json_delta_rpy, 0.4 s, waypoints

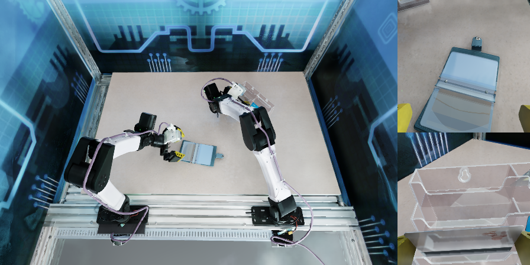R 548 -199 69, 58 -74 -36, -79 -61 -2, 85. L 273 78 87, 6 -86 -51, -100 -8 1, 93. Camera -159 -6 953, 50 1 -87, 1 -100 -1

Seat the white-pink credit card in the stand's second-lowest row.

{"right": {"position": {"x": -0.5, "y": -0.3, "z": -1.0}, "rotation": {"roll": -0.2, "pitch": 0.3, "yaw": 0.1}, "grip": 1.00}, "left": {"position": {"x": 0.2, "y": 0.1, "z": -0.1}, "grip": 1.00}}
